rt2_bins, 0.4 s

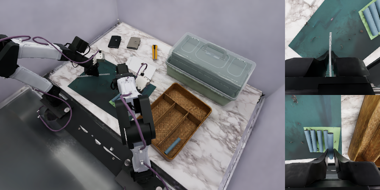R 239 -36 65, 35 2 -94, -5 -100 -4, 17. L 269 250 55, 48 -43 -76, -65 -76 1, 6. Camera -58 -349 831, 41 32 -85, 62 -79 0

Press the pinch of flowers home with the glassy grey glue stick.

0 127 128 125 126 130 125 225 127 129 124 126 128 130 255
